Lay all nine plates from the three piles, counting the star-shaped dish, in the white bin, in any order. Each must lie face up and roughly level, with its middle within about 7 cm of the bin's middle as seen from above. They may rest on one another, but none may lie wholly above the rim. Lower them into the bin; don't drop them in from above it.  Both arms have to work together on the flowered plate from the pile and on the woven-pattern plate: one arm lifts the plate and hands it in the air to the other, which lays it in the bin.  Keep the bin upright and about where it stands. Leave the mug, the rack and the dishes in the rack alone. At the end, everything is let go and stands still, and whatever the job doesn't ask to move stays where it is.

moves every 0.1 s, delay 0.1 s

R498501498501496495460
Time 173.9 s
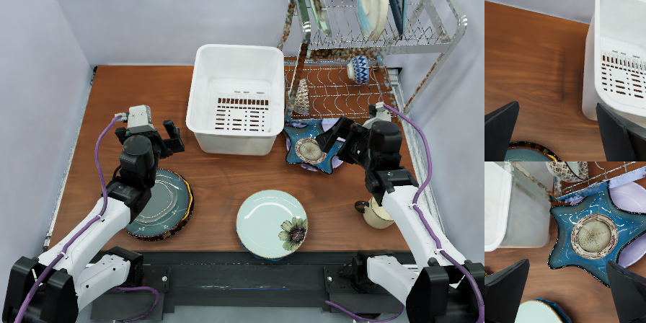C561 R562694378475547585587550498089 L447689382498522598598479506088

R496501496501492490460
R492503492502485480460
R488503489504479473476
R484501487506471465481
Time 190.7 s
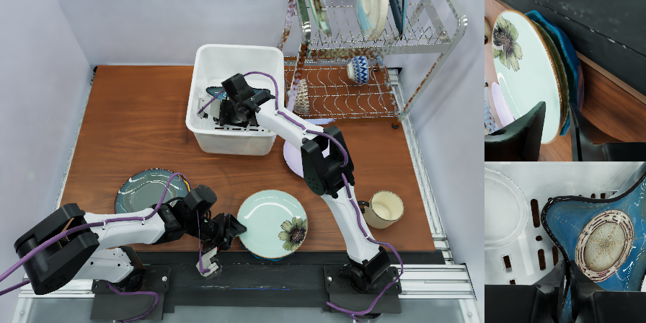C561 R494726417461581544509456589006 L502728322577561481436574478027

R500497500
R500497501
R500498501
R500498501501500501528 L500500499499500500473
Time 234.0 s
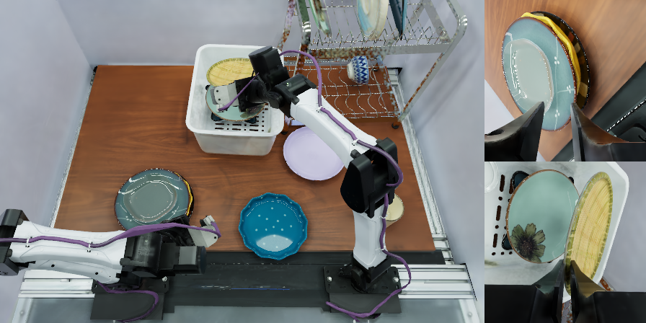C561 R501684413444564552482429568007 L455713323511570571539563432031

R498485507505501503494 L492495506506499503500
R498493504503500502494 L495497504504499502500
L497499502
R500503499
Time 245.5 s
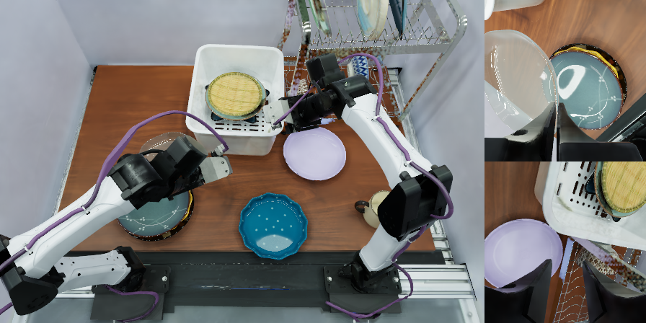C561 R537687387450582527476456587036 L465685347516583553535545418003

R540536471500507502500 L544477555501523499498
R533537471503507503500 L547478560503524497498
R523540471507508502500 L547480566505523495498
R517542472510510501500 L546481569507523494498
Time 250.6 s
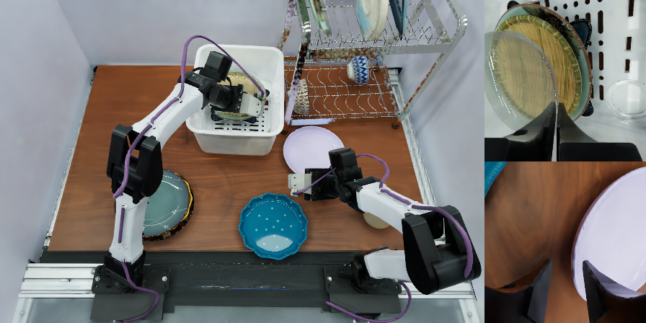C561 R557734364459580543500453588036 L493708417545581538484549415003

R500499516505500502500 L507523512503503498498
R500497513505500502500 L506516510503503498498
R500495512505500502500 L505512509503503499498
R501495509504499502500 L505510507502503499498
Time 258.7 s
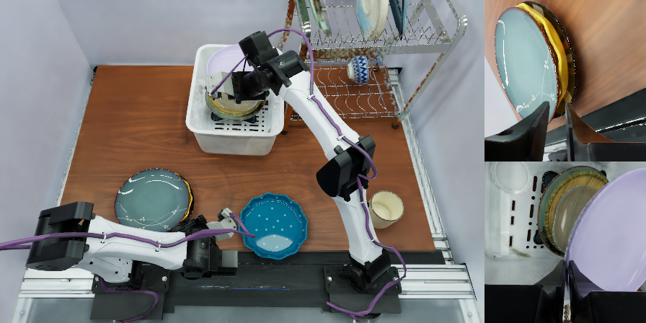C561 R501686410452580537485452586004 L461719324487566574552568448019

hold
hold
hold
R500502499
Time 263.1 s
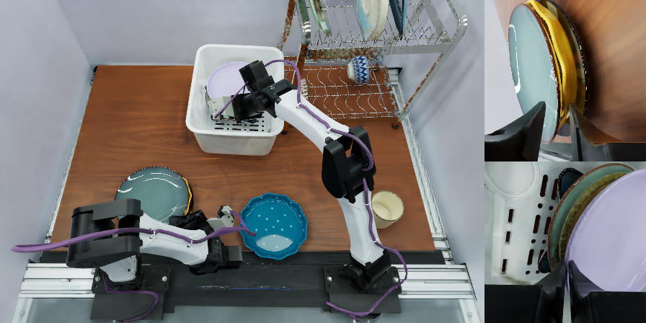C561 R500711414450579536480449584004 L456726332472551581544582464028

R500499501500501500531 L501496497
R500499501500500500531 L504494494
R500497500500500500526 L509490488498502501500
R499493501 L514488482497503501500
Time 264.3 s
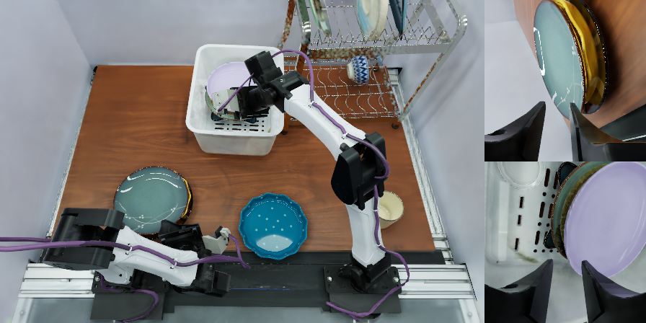C561 R505696406451579537483450585034 L453715324481547586518588456028

R512472432500504495500 L494521482487493496500
R518482426499505494500 L496520483488493495500
R519492422498506494500 L497520483488493495500
R517498421498507494500 L497520483488493494500
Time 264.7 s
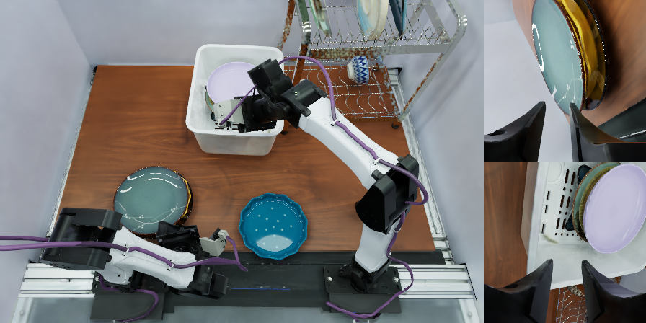C561 R509683385454580539485450585034 L452716324481549585516587454028

R515506421499508494500 L498519484489493494500
R514513421499508494500 L499517486490494494500
R516520422500508494500 L499514489492495495500
R519523425501509495500 L499510491494496497500
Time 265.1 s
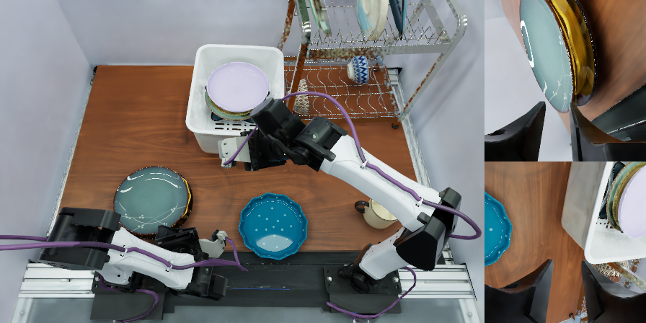C561 R513680358457581539486451586034 L451718321480554582520584450028

R522527428502509497500 L498507494496497499500
R524529431504509498500 L499503497498498500500
R525536435505507500500
R525541439506505501500
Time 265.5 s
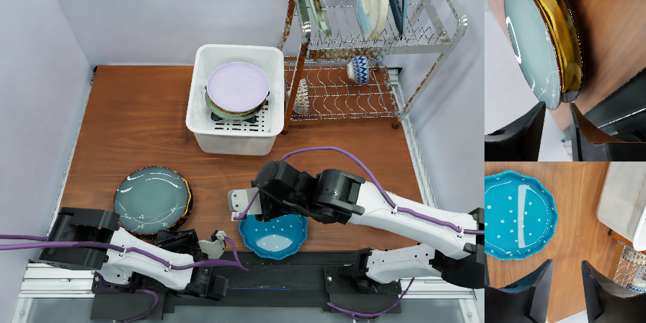C561 R520686331459582540486450586034 L451721319479558579524581446028

R523549445507501502500
R519552449508498504500
R514557455508495506500
R510558459508492509500
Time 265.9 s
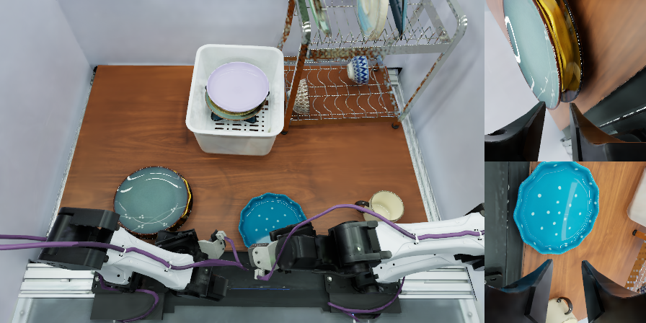C561 R529701310456580540479448583034 L451721319479558578524581446028

R505555474507493510500
R500551486506494511500
R493538501505498510500
R488528507504500509500
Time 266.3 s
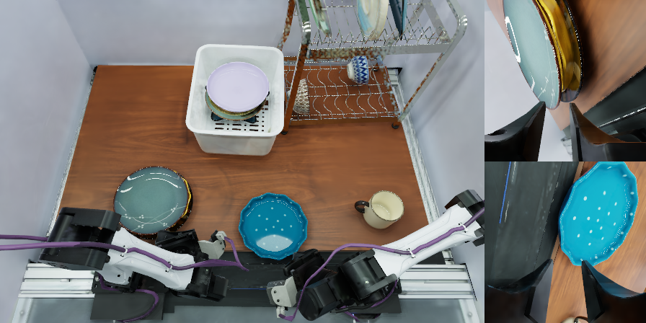C561 R535720301448577537472444577034 L451721319479558578524581446028

R486513506504500507500
R487505505504499506500
R490501504505499504500
R493502504505499502500
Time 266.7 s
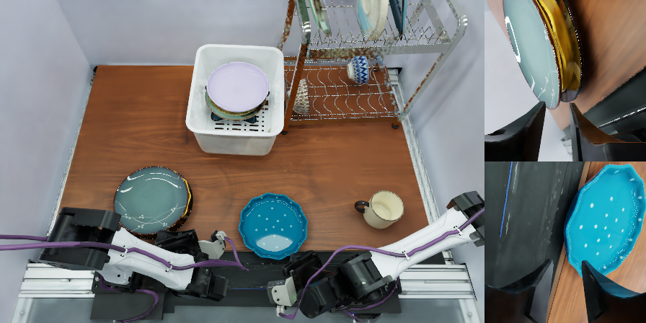C561 R533724301443574536476443578034 L451721319479558578524581446028

R496503505506500500500
R498504506506500499500
R499504506506500498500
R500502504504500499500
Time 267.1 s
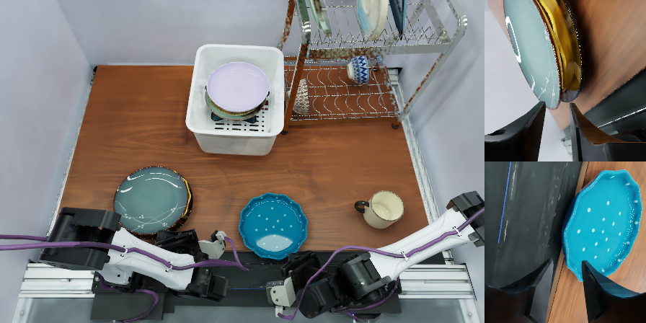C561 R532725302442572537476441577034 L451721319479558579524581446028

R499500502
hold
hold
hold
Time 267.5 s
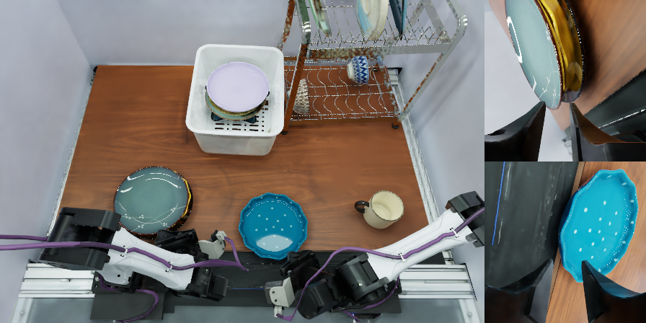C561 R532725303442571540476439575034 L451720319479558579523581447028

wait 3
L499502502
L499503504
L498505507501500499500
L497507509501499498500
L496510511501500497500
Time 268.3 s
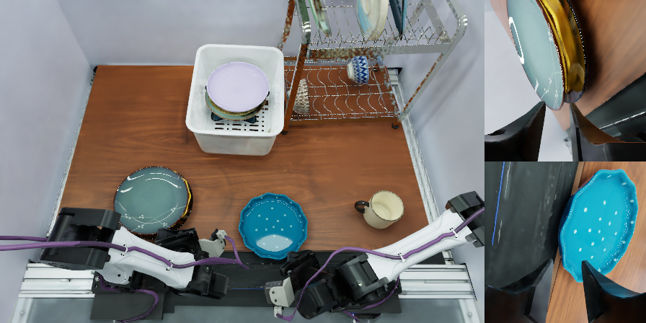C561 R532725303442571540476438575034 L451720321478557579523582447028

L495512511500500497500
L496512511500501497500
L498512510500501496500
L499511509500501496500
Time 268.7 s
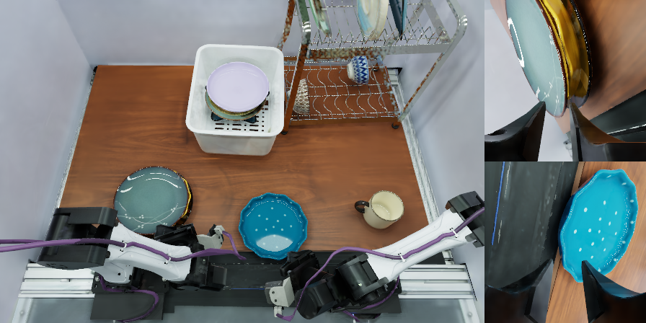C561 R532725303442571540476438575034 L449722324477557579523582448028

L500510508500501496500
L501508505500501497500
L501506503500502497500
L500506501500501497500
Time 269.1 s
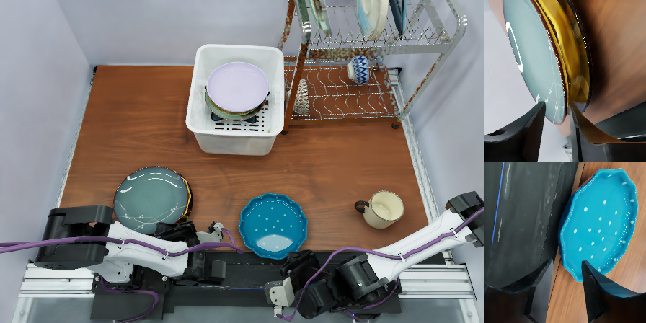C561 R532725303442571540476438575034 L449724326477557579523582448028

L499505501
L499505501501500497500
L499505501500500497500
L500504501
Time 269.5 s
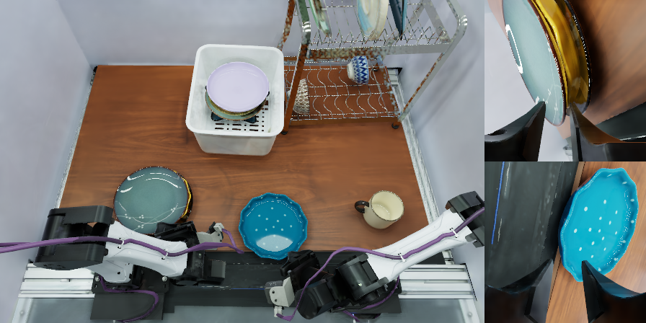C561 R532725303442571540476439575034 L449724326478557579523582447028

L501503500
hold
hold
hold
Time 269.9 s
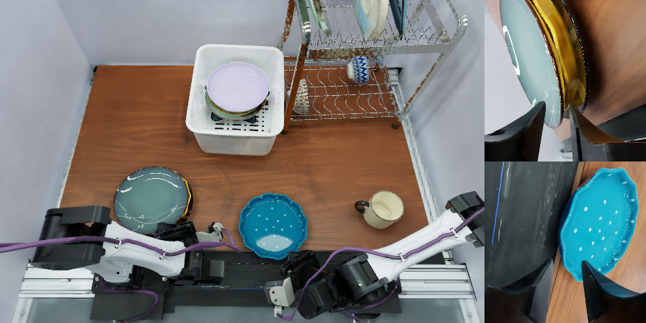C561 R532725303442571540476439575034 L449725326480558579525581447028

hold
hold
L500500500500500501473
L500500500500500501473
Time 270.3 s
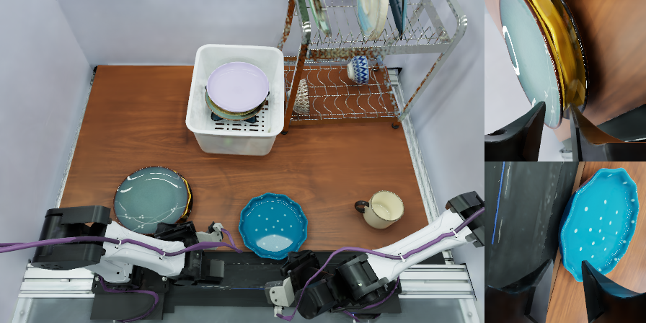C561 R532725303442571540476439575034 L449725326480558579525581447023

L501500500500500501483
hold
hold
hold
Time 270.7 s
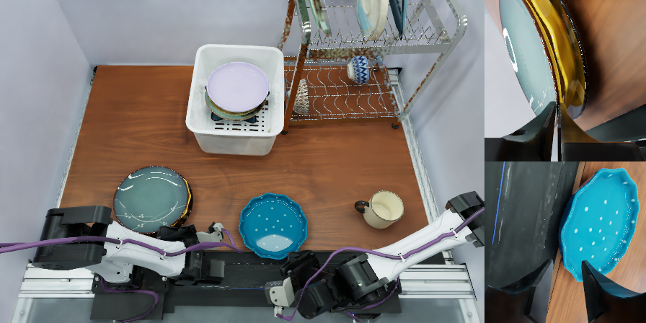C561 R532725303442571540476439575034 L449725326480558579525581447004

hold
L500493500501500501497
L500487500
L500475500502500501497
L500464500503500502497
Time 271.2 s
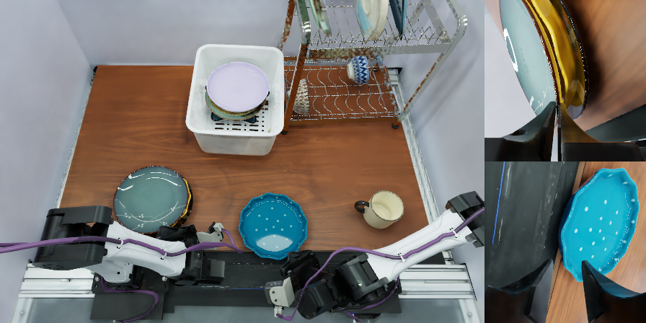C561 R532725303442571540476439575034 L449725326479557579525581448004

L508453500503502501497
L514444501503506503497
L523434502503511506497
L528427503503514508496
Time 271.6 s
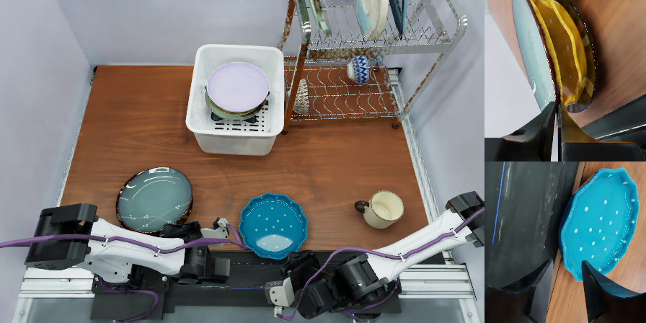C561 R532725303442571540476439575034 L455715325483559579531579447005

L530421504503518511496
L530418505504519512496
L530420512504518515496
L530422519505517517496
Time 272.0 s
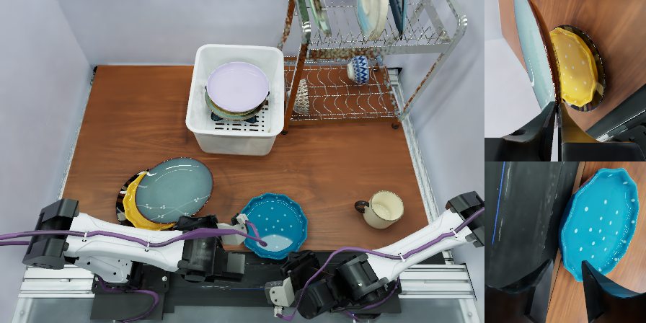C561 R532725303442571540476439575034 L469696324495561579527577442005

L531431534505513519496
L531437545505510520496
L528448558504507520496
L527456565504506519496
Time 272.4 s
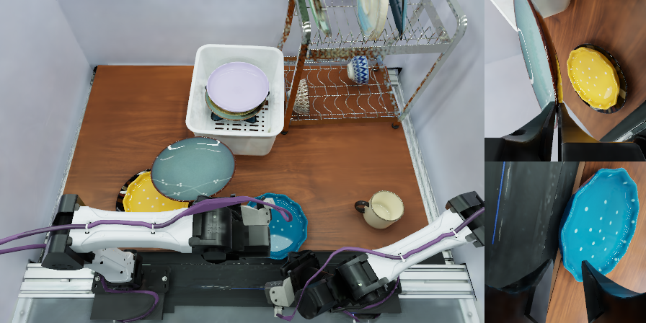C561 R532725303442571540476439575034 L481680332495562578515578439005

L525467571502506516496
L526475575500506511496
L526483577499507505496
L527488578499509500496
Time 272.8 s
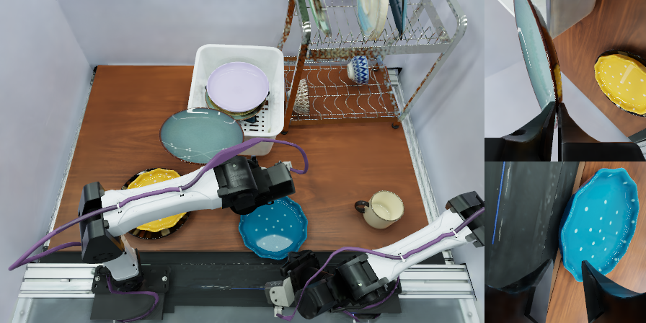C561 R532725303442571540476439575034 L486675353484564575502576435005

L527490580501512496496
L529490581502514492496
L529486582506516488496
L530482583509517485496
